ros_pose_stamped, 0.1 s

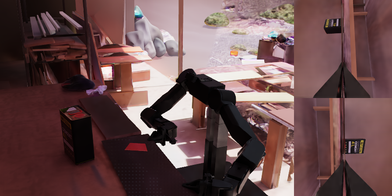R 544 190 8, 94 35 1, -1 1 100, 1. L 544 618 3, 83 -55 2, 2 -1 -100, 1. Base. Camera 1079 1630 808, -32 -88 -34, -94 34 0
right_pose: {position: {x: 0.5440, y: 0.1905, z: 0.0078}, orientation: {x: 0.399, y: 0.581, z: 0.580, w: 0.408}}
right_gripper: {position: 0.0014}
left_pose: {position: {x: 0.5435, y: 0.6184, z: 0.0034}, orientation: {x: -0.329, y: 0.618, z: -0.629, w: 0.339}}
left_gripper: {position: 0.0014}
base: {forward: 0.0000, left: 0.0000, turn_left: 0.000}

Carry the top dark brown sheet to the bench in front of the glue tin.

right_pose: {position: {x: 0.5397, y: 0.1970, z: 0.0014}, orientation: {x: 0.403, y: 0.583, z: 0.579, w: 0.402}}
right_gripper: {position: 0.0000}
left_pose: {position: {x: 0.5414, y: 0.6252, z: -0.0005}, orientation: {x: -0.337, y: 0.619, z: -0.622, w: 0.342}}
left_gripper: {position: 0.0000}
base: {forward: -0.0001, left: -0.0001, turn_left: 0.000}
